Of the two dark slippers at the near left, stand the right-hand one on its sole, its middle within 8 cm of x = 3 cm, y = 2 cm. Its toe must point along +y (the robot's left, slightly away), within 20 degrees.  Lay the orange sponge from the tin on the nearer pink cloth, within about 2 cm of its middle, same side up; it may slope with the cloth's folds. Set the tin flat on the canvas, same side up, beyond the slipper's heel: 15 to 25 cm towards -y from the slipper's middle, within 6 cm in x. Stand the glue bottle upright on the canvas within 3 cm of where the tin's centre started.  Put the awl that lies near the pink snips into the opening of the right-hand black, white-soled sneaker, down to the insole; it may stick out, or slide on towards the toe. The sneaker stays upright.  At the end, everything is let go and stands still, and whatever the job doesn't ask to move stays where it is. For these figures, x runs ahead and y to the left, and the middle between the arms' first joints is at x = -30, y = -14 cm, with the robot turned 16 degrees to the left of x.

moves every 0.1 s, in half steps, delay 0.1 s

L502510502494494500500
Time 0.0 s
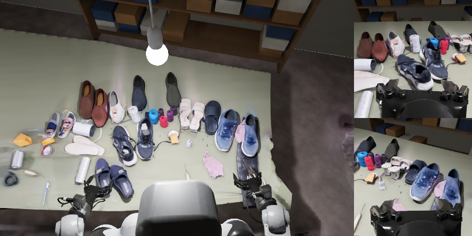C563 R572798330478558578596498529088e581744181 L408797324517558580597504477088e412752175

L504522504488490497500
L511532513480484494490e454512528
L511542515474478494490e362454545
L525552516468478493484
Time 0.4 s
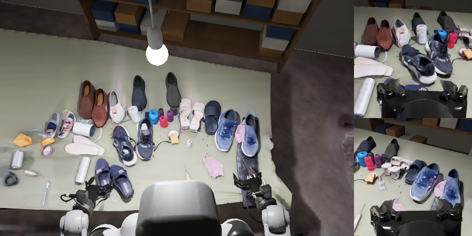C563 R572798330478558578596498529088e581744181 L407803326508567574600498491081e401751182

L530574504458474493489e296432636
L536584501452470492485e338484668
L536586499448468494489e391540680
L538578497448466494486e437574680
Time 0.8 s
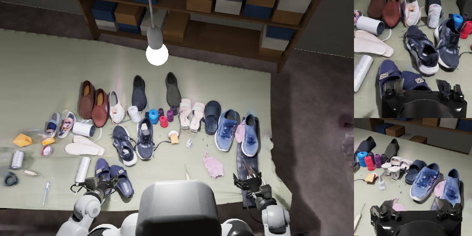C563 R572798330478558578596498529088e581744181 L411814327501581558599492509066e376746201

L542566501450466494490e474588672
L550552504454468492486e501588659
L552540508461470491490
L548530506468474493489
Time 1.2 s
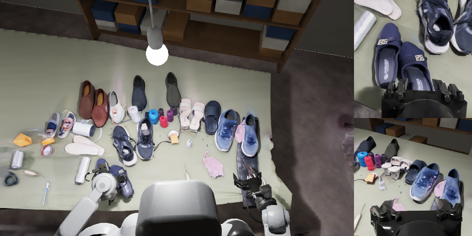C563 R572798330478558578596498529088e581744181 L421829325496598522592495540047e369758235

L536522503474478496493e453440637
L514516501480486500493
L512514501486490499500
L510510501490492499500
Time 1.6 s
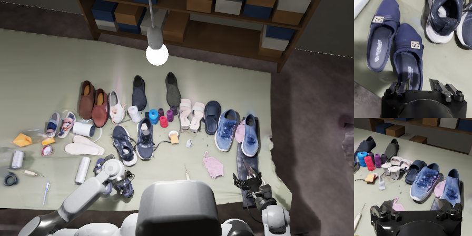C563 R572798330478558578596498529088e581744181 L427833324498600506585499552039e365755255

L508506501492494499500e493478538
Le494482524
L496500504
hold
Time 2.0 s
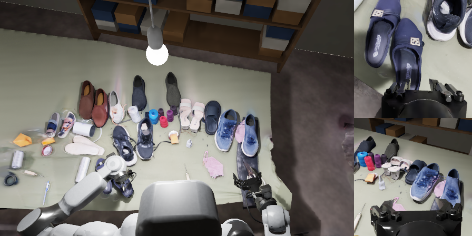C563 R572798330478558578596498529088e581744181 L428834324498600503584500554038e365752260

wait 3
L495512510
L488524521
L481546531500498500500
L479564536e504498526
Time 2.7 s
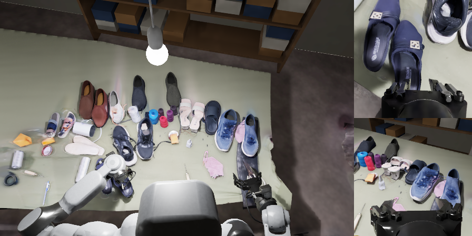C563 R572798330478558578596498529088e581744181 L426838329498600503584500554038e365753262

L484564523e502494526
L483554513
L494538505
L500528500
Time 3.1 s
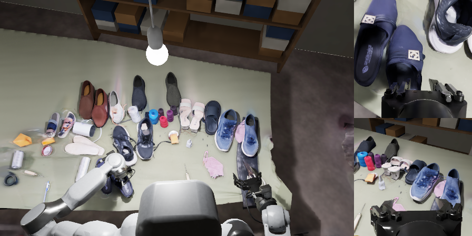C563 R572798330478558578596498529088e581744181 L424849332498600503583500555038e366753265

L502520498500498502462e499494512
L502514496500498502462e497488514
L498504500500500500474
L498502498500500500492
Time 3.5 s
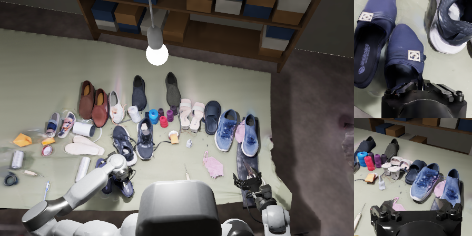C563 R572798330478558578596498529088e581744181 L424852332497600503583501556009e366753266

L500502498500500500492
L500502498500500500492
hold
L506486495
L511468493
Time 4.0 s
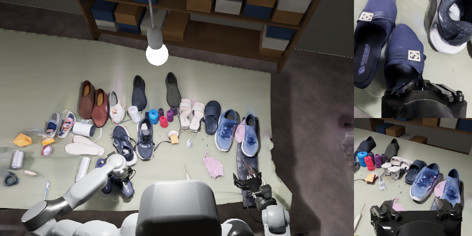C563 R572798330478558578596498529088e581744181 L424851332497600503583501556009e366752266

L523438490500496498492
L527416492502490498492
L552408500502478498492e499482532
L571410510500468498493e511490559
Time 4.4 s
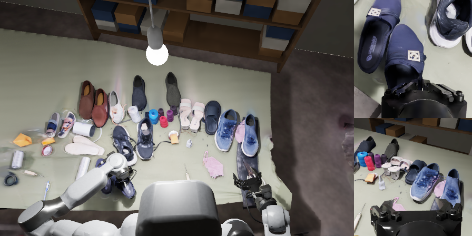C563 R572798330478558578596498529088e581744181 L428840329497600501578501562008e365750268

L598450532502468498493
L611488547502466498493
L613520541498466498493e568520604
L607534539500466498493
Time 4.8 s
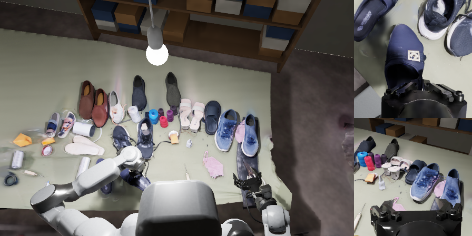C563 R572798330478558578596498529088e581744181 L450833335499600501556500583008e375752286

L592538527498470498493
L579536520498476498493
L557530515498480500493e547514540
L546524508498486500493e535504533
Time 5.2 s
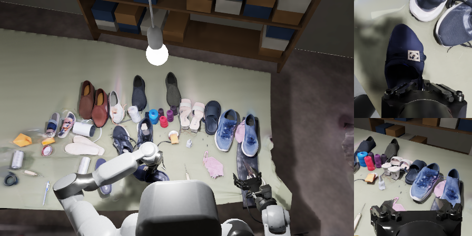C563 R572798330478558578596498529088e581744181 L467841339500600499539501592008e387759296

L527512512500490500493
L523506508500494500493
L512502503
L506500500
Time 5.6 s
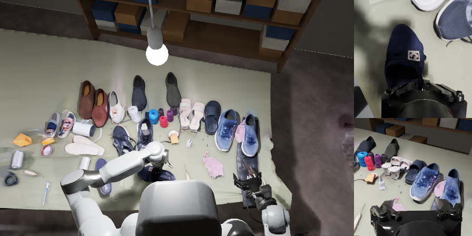C563 R572798330478558578596498529088e581744181 L471843341499600499534501594008e391759300

hold
hold
L502496502
L502496502
L502498502
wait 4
L500512500
L500526500
L500538496
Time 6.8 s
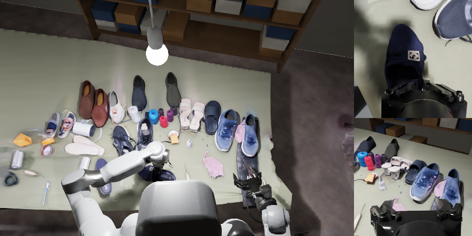C563 R572798330478558578596498529088e581744181 L471845342499600500534500594008e392760300

L500544494
L498536494
L498528494
L500518496
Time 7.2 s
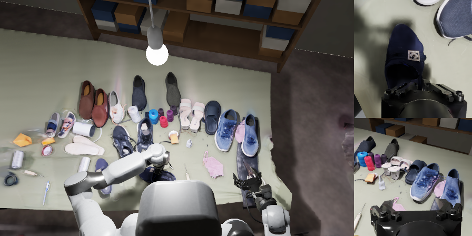C563 R572798330478558578596498529088e581744181 L471851342499600500534500594008e393763298

L500514496
L498510496500500500526
L496508494500500500527
L496506494500500500521
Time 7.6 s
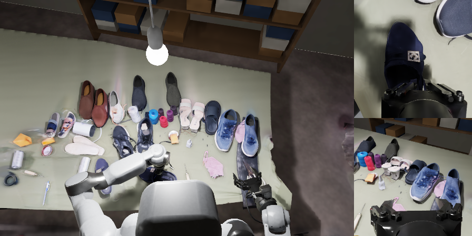C563 R572798330478558578596498529088e581744181 L471852342500600500534500594028e394764298

L496506496500500500506
L498504496
L498502496
hold
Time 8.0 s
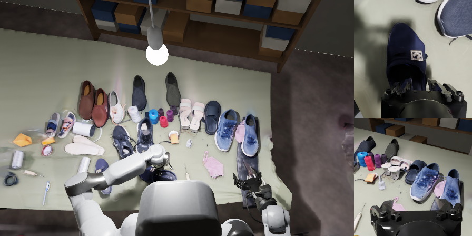C563 R572798330478558578596498529088e581744181 L471853341500600500534500594033e393764298

hold
hold
R483508511498500500500 L500482500
R468514522496500500500 L500464500
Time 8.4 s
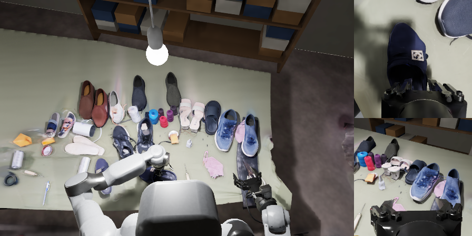C563 R572799330478559578596498529088e582745182 L471852341500600500534500594033e393763298

R439520539494500500500 L498436502504506502500
R424528550492502497500e555550569 L496420502508512505500
R399532562490500499495e582554605 L488410501519528510500
R386542567486500499495 L480408496525540516500
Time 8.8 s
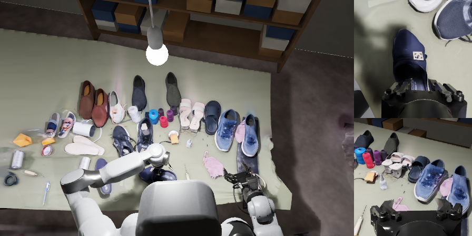C563 R558806340481565574597499525087e593754199 L469838341495600507543496590033e388755301

R382542571488498497494 L459422485527544518500e456404529
R386552569484498495500e594530728 L437436487529546518500
R390550569486498497500e536544722 L419456479527544518500
R396546576488500495500 L420464477525544518500
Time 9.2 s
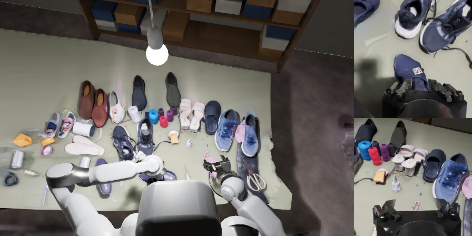C563 R534815354483572567597500524081e607763237 L457824339488595530570487570033e378740300

R394548576486502495495 L414474473523542518500
R390544575488502497495e432550667 L414478473525542518500
R395544578488502495494 L410484471525542518500
R398550576486502495500 L412486467523542518500
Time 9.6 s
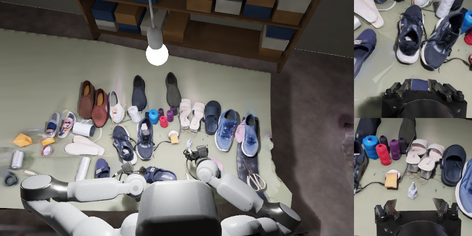C563 R512825369486579560597500523076e597773271 L440819336489585552590486541033e363728282

R412544565488502497500e415518608 L408488467522540520500
R431538557490502497500e429504585 L408490467520538520500
R450528544492502495500 L416494467517532515500
R461522533494502498500 L426496472515526513500
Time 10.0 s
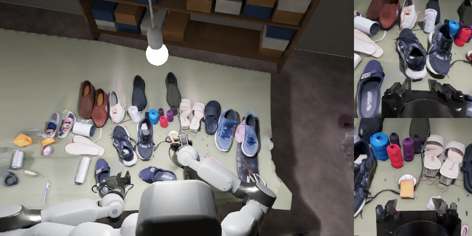C563 R496832380488584554598500522074e582776290 L424815332498572569599493510033e353714255

R474518522e480482545 L439500479511518513500
R483514513e496472546 L451502484507512511500
R497504510 L469500491505510506500
R502502504 L474502494502506504500
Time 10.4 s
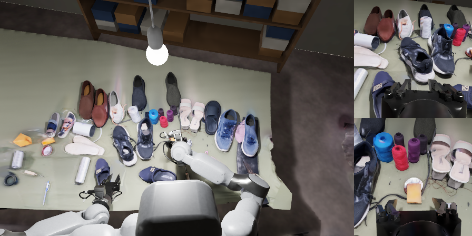C563 R491834383488584553598500521074e578774297 L415814329502567574600500498033e353706239

Re507482519 L486502497
Re507482519 L492502501
R504500502
hold
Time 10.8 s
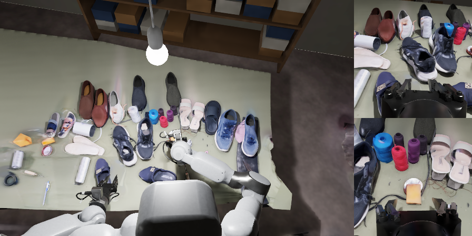C563 R492835383489584553598500521074e579772299 L413815329502567574600500497033e353704236

hold
hold
hold
hold
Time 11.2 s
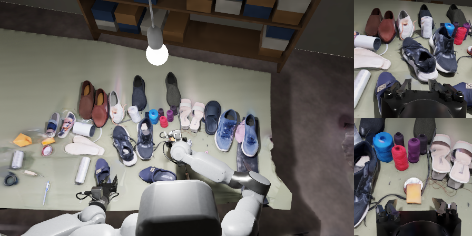C563 R492835383488584552598500521074e578772299 L413815329502567574600501497033e353704236

hold
hold
R499520508498502500500
R497538516
R494566528e482490527
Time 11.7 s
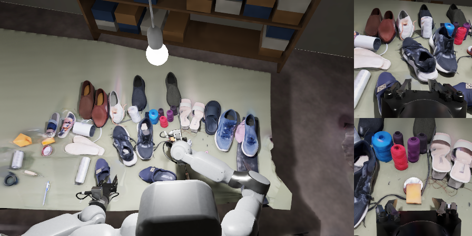C563 R491837384489585552598501521074e578772300 L413815329502567574600501497033e353704237

R493586538500502498500e475488532
R503578538
R502562530
R500542524
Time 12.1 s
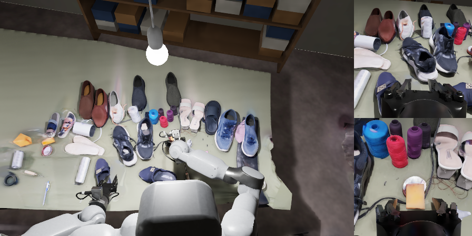C563 R490852390489585552598500520074e573771304 L413815329502567574600501497033e353704237

R499530518e486488523
R499518512500502500460e494482524
R501508510500500498460
R498504504500500500460
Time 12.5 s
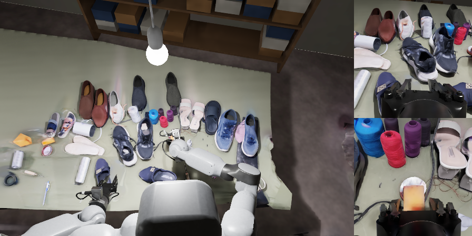C563 R490858394490585552598500519044e571769307 L413815329502567574600501497033e353704237

R496502500500500500460
R496500498500500500460
R496500498500500500460
R498500498500498500460
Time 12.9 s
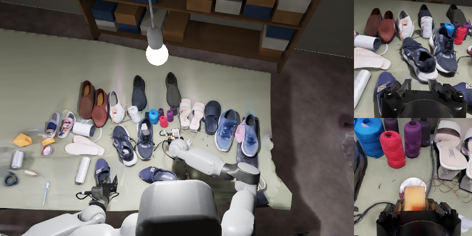C563 R490858394490585552598500519041e570769308 L413815329502567574600501497033e353704237

R496500498
R498502498
hold
R502482494
R507462489
R511432485500496502490
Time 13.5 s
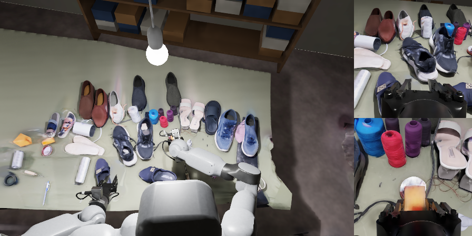C563 R491855393490585552598499519041e574767308 L413815329502567574600501497033e353704237

R514410481498490502490
R530398470496478502490e586432509
R546396458494470504490e606410505
R581426446494468502490
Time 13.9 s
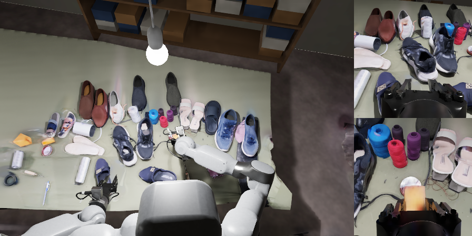C563 R498837386483587546594501533041e588757306 L413815329502567574600501497033e353704237

R590458433492466501490
R606484426490468499490
R604488430492470501490
R610500431490468499490
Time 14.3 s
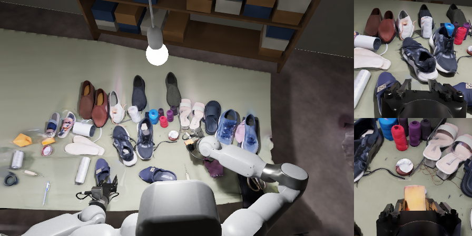C563 R518832371471590534584506554041e610739296 L413815329502567574600501497033e353704237

R608508428490468499490e563410441
R610520435490470499490
R606532432490470501490
R591540447492476501490
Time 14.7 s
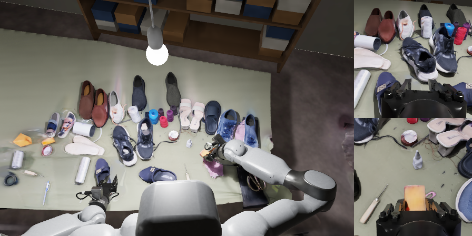C563 R539836355464591519567512573041e621724286 L413815329502567574600501497033e353704237

R577546460494480500490
R552540472496484500490
R544534481496490498490
R527522488496494500490
